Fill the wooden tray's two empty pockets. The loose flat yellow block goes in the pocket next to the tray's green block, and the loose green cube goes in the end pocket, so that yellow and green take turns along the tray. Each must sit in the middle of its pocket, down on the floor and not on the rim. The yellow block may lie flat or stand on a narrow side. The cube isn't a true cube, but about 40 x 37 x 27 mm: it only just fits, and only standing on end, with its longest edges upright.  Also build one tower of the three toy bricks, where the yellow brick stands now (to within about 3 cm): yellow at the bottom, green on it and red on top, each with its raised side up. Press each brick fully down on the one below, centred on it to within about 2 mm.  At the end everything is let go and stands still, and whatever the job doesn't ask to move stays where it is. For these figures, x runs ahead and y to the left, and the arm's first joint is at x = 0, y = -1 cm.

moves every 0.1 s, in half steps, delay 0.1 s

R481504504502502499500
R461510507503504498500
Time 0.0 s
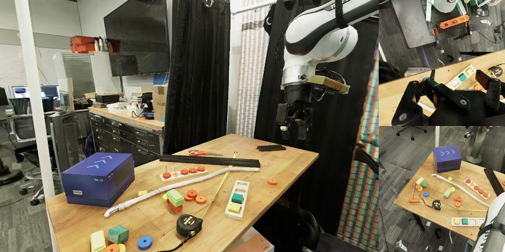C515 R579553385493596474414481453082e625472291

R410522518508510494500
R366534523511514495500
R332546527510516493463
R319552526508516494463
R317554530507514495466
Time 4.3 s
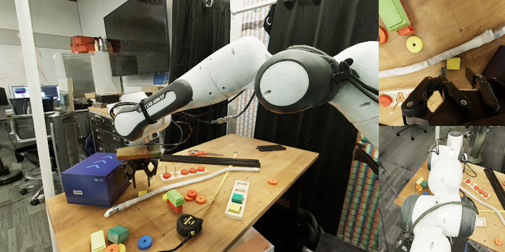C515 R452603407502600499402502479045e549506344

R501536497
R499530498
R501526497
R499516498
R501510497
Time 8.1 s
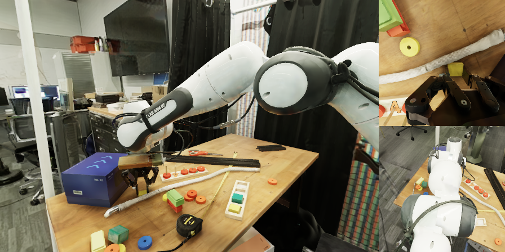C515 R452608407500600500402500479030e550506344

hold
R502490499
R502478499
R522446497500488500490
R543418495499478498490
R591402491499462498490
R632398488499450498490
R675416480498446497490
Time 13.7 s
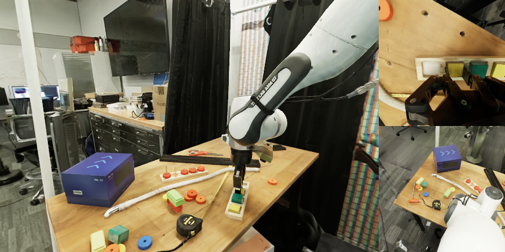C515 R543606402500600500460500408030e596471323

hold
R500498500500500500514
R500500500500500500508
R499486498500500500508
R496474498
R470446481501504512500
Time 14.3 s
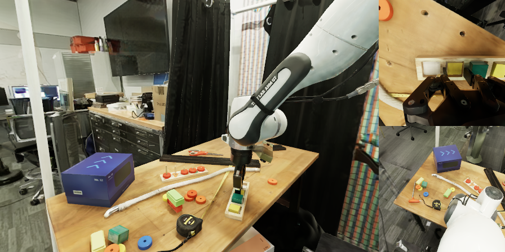C515 R543605402499600500460500408038e597470321

R445420465502508521500
R406416436500510529511
R378420414501512533511
R361438399500512532508
R354454396500514529500
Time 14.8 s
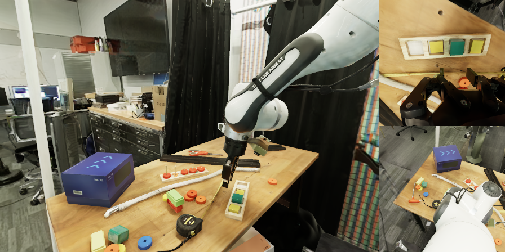C515 R525592393481598502456493411049e601469314

R351470398501514526500
R349478402498514526500
R349486407498514526500
R349490409497514524500
R345500412497514524500
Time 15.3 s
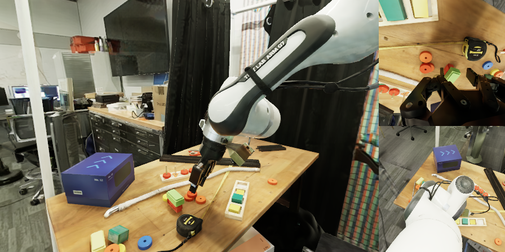C515 R497586375463593505452486413049e600469310

R338506412495514525500
R329514413493514529500
R324522416493514532500
R338536429493512529500
R354548442494508526500
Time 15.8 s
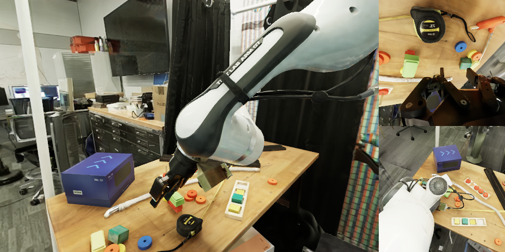C515 R471586358446584508448475418049e589471312

R389548464494504516500
R413542482495502511500
R436528495497500507500
R452514501
R462506501
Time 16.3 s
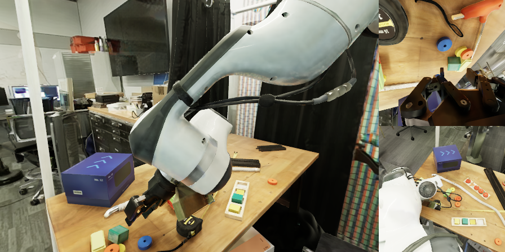C515 R461593353441580509448470420049e577475316

R468502500
R471500496
R472502495
R476504497
R484504498
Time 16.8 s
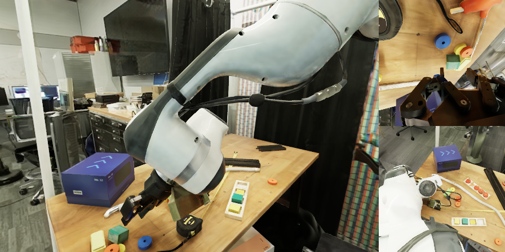C515 R458592353440580508449469420049e575476317

R491504501
hold
hold
R503498498
R503498498
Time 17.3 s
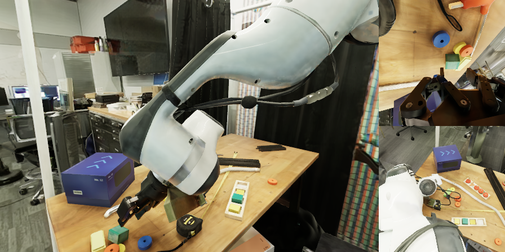C515 R456593354440580508449469420049e573477318

R503498498
R503498498
R503498498
R503498498
R503498498
R504498499
R497506499497496499500
R490516500494494499500
R478530500493490500500
R471542503490488500500
R465546505491490501500
R463544506493494500500
R463542503
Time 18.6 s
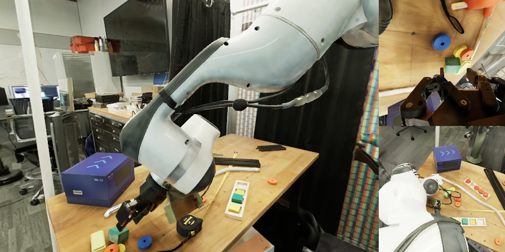C515 R454598354440580502453466419049e570478321

R463538499
R467532498
R471528500
R478520503
R483516504
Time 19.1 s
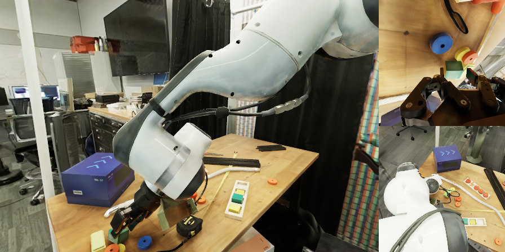C515 R450602353440580500454465419049e566481323

R487512506
R489510505
R492508506
R493508505
R493508505
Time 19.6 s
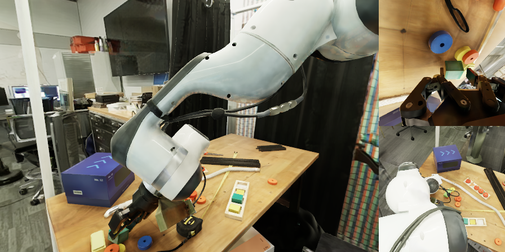C515 R449603353440580500454465419049e565482324

R495508503
R498504504
hold
hold
hold
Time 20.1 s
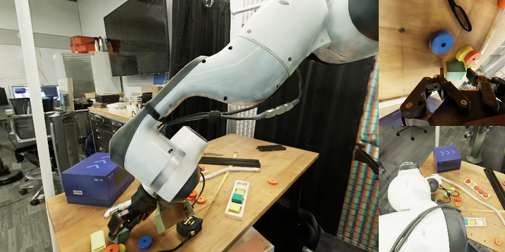C515 R448604354440580500453465419049e564483325

hold
hold
R502498499500500500460
R502500499500500500460
R502500499500500500460
R502500499500500500463
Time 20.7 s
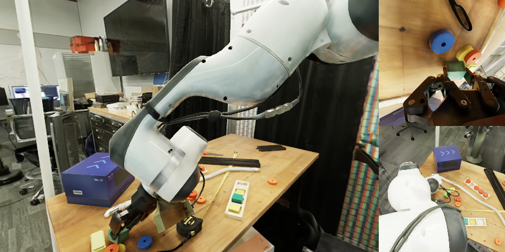C515 R448604354440580500453465419037e564483325

R502500499500500500463
R502500499500500500463
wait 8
R502490499
R503482498
R508462504499498496490
R518452505498498489490
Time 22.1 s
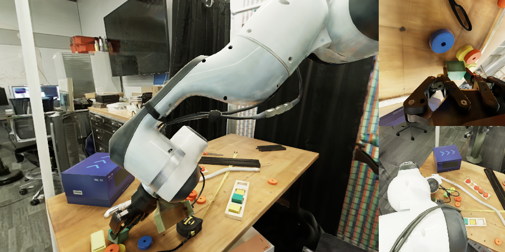C515 R448603354440580501454466418037e565482324

R531434506495496482490
R538444496494498480490
R558440499489494469490
R570454503490496463490
R599444525486494444490
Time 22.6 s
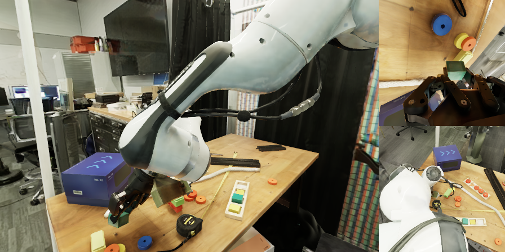C515 R450592358449586497454469417037e571478321

R631444546485492432490
R650440567484492424490
R661446587485494425490
R665456596487494427490
R664472602488494429490
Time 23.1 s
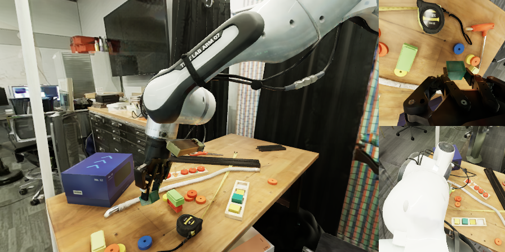C515 R475581368488598483452480415037e579475321

R661482606489494430490
R656492609488492433490
R655498610488490433490
R654502613488488433490
R655504614488488433490
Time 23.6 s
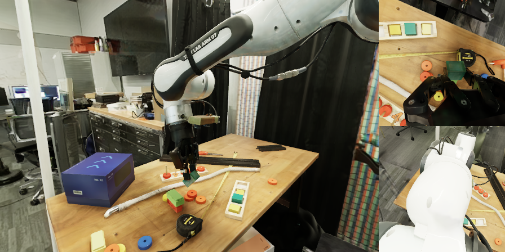C515 R505578384526593474452488413037e575478329

R656508616486488430490
R660512618484488426490
R655522617483488425490
R651530615483488425490
R627544602488490436490
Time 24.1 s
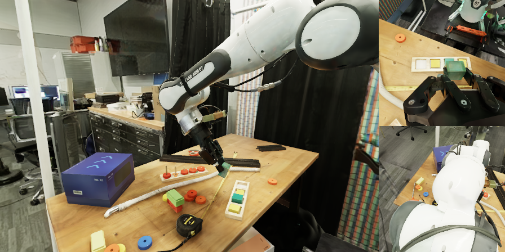C515 R534582401561572466457493410037e566489341

R610552590491492448490
R574548566497496463490
R550540548502498474490
R530524533506498481490
R519512528509498484490
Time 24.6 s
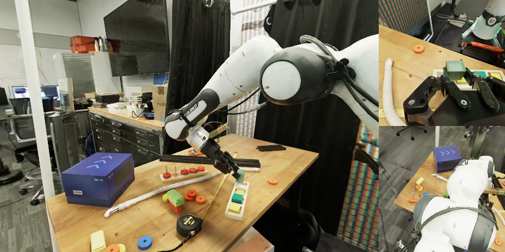C515 R547595410573558463459493409037e558501350

R515506526510498486490
R515504526511498488490
R515504526511498488490
R515506526511498488490
R514504524511498488490
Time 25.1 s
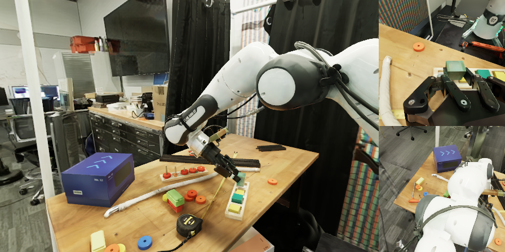C515 R547598410573557463459493409036e557503351

R514502524511498488490
R514498524512498489490
R512494525512498489490
R514492524512498489490
R514492524512498489490
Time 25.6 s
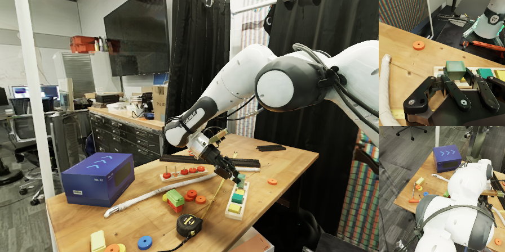C515 R547599411574556463460494409036e557504352

R511494519510500490490
R507496514507500493490
R505498507504502495490
hold
hold
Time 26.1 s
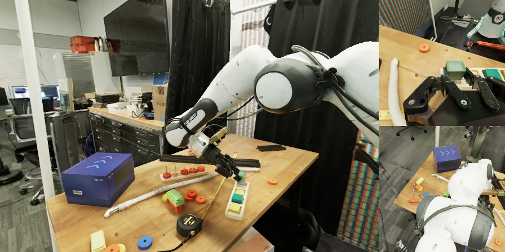C515 R549598414576555466459499409036e557505352

R499496496
R499496496
R499496496
R501496497
R502496496
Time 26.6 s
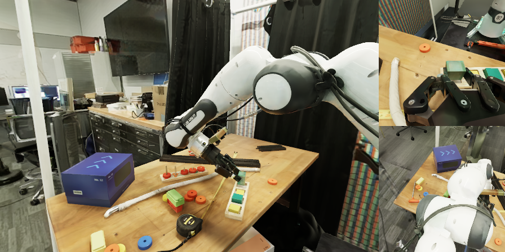C515 R548598413576555466460500409036e556505352

R501498497
hold
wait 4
R497506499
R497508499
R499510498
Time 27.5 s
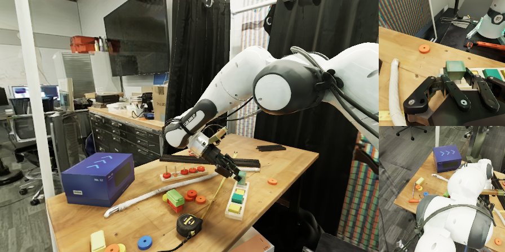C515 R548598413577554466459500409036e556505352

R499512498
R497514499
R497516499
R496516501
R496518501
